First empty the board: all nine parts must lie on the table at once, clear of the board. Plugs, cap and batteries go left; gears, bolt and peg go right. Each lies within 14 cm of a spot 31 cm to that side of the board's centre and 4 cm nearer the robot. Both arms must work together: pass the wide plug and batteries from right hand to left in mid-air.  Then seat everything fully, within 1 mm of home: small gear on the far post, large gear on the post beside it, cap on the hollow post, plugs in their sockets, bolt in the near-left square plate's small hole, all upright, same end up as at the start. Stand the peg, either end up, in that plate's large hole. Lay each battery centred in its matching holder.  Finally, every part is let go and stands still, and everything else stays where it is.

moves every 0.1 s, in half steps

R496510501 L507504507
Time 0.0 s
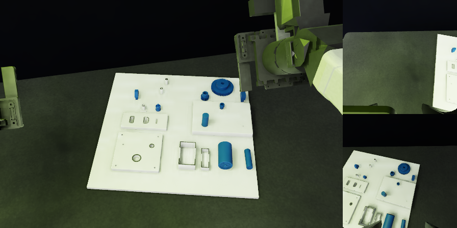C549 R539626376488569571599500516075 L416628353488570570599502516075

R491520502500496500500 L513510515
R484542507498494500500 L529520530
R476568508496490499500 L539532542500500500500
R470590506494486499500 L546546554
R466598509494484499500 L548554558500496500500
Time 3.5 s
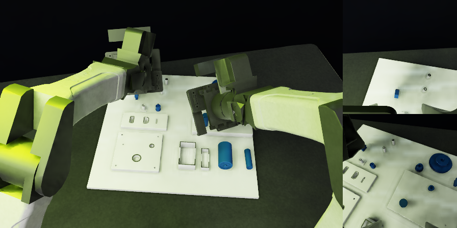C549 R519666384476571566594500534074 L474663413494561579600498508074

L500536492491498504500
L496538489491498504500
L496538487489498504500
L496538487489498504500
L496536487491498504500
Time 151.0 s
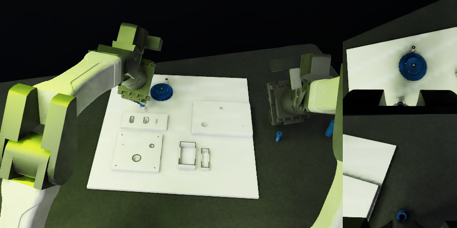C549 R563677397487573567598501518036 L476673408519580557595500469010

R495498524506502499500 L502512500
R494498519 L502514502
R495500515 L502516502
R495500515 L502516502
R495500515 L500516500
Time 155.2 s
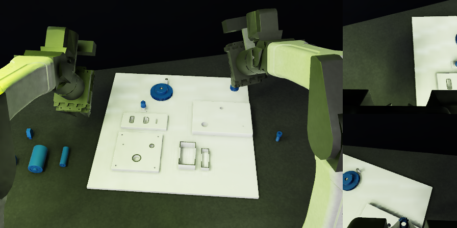C549 R535659412480570568596500528012 L440667392504584553600501490027

R448506524496500499490 L442440486515498497500
R438508535498500500490 L435442477513496496500
R449512522 L451444482513500496500
R447514518496498501490 L446444483513498498500
R449514522494500499490 L444446483513498498500
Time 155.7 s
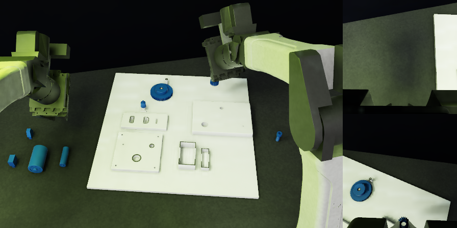C549 R522659418477570568595500532012 L428666388500584554600501497027

R438510535496498499490 L435448477513498498500
R449510522 L449448482513500498500
R446514516494498499490 L450456484513500498500
R447516518494498499490 L454464487513502498500
R437516530 L447472481513502498500
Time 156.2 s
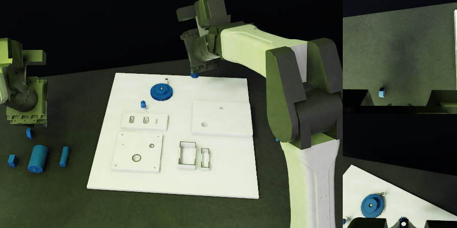C549 R509659425474569567594500535012 L416668383498585553600501502027

R451518519494498499490 L460468486513504498500
R450522515494498499490 L467468491515504499500
R456524516492498498490 L479466502516506499500
R457524522494500499490 L485468503516508499500
R458524516494498499490 L487468504515508499500
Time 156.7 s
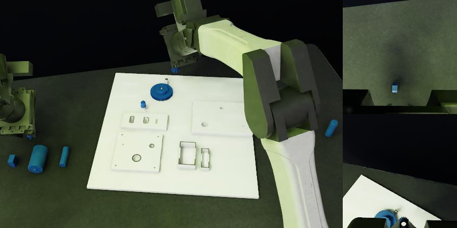C549 R497660431471569567592501539012 L409672380497585553600501504027

R477524504493500496490 L489462506514508501500
R488530500493502496490 L491460506514506501500
R496534501495502497490 L497460505512506500500
R496538501495502497490 L499462504510506500500
R493538503 L497462504510506500500
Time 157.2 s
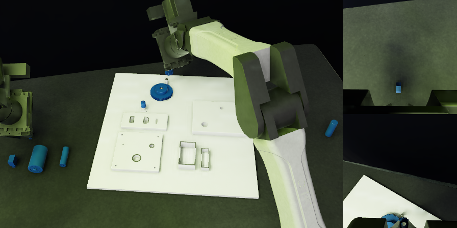C549 R494664431472570565592500540012 L408673380497584554600501503027

R491532504 L497462504511506498500
R491524506 L496464501511506498500
R495522507 L498464502511506498500
R498522508 L500464502508506500500
R501520506 L502462502510506500500
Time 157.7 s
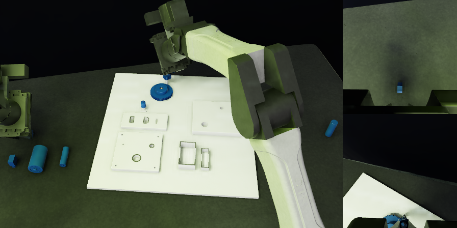C549 R492667431472572564592500540012 L407673380497584555600501503027

R501518506 L502460502510506500500
R501516506 L502462502508504500500
R501518504 L499466504508502500500
R502518502 L500482502
R502518502 L500496500
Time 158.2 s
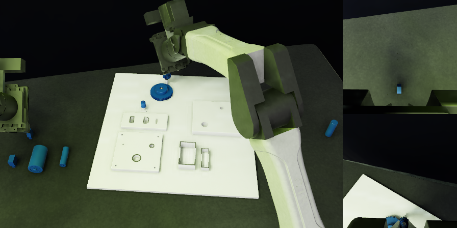C549 R492667432472571565592500540012 L407668381499581559600501501027

R502518500
R502518498
R503514496
R503510496
hold
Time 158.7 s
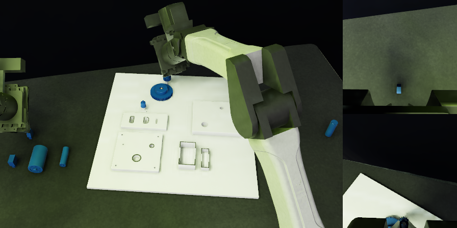C549 R492669432472571564592500539012 L407668381499581559600501501027

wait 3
L498508508
R502500500500498498490 L497514518
R502502500 L496524530
R502506500 L497532536
R502506500 L498530528
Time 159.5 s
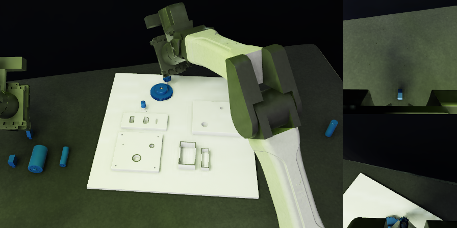C549 R492670432472571564592500539012 L407671384499581558600500501027

R502506500 L499528524
R502506502 L499524524
R502506502 L499520526
R502508502 L499522524
R502510502 L500522522
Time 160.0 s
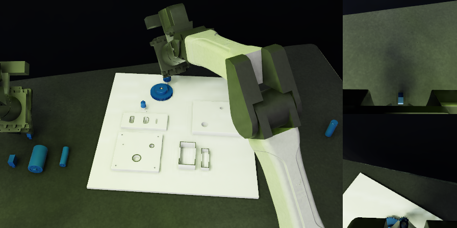C549 R492670432472571565592500539012 L406675385500582557600500501027

R502510502 L500520522
R502510502 L498518518
R502510502 L499520516
R499510504 L499516514
R499512504 L502516513
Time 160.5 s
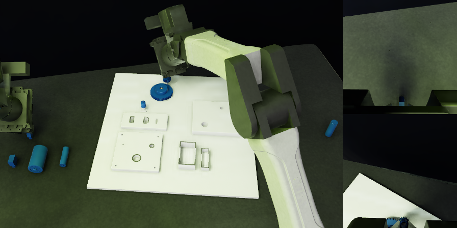C549 R492671432472571565592500539012 L406676386499581558600500501027

R501514504 L502514511
R502514502 L502514509
R500512500 L502514509
R500506500 L502514509
L501512506
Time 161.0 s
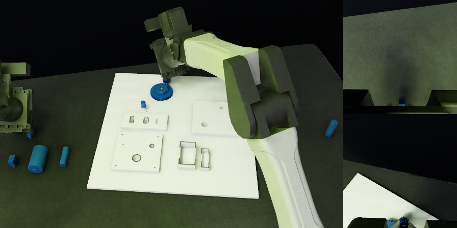C549 R492672433472571565592500539012 L406677387499581558600500501027

L501508504
L502502502
L504500503
hold
R500496498
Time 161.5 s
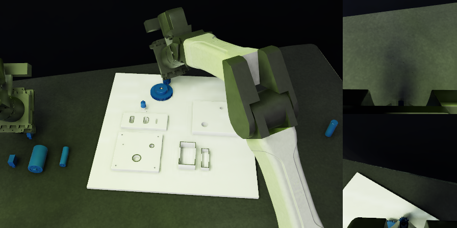C549 R492673433473571565592499540012 L406677388499581559600500501027

R500496498
hold
hold
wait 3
R500500500503502505490 L498500498498500500473
R500502498506504509490 L500500498498500500473
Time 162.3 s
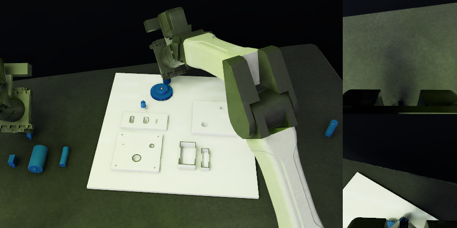C549 R492673433472571565592499540012 L406677388499581559600501501010

R500504498512504511490 L500500498498500500486
R500500498516504513490 L500500498498500500494
R503490496516504513490 L500500498498500500494
R503492496516504511490 L500500498498502500494
R501494496512504511490
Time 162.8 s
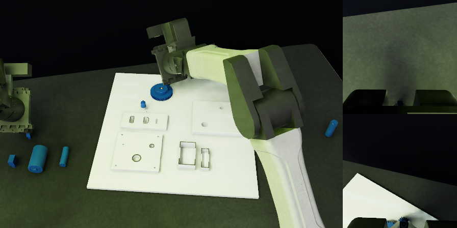C549 R492675433470564571592500540012 L406677388499581559600501501007

R501496496507502507490
R503496496503502507490
R503498496501502504490
R503498496501502504490
R501498496
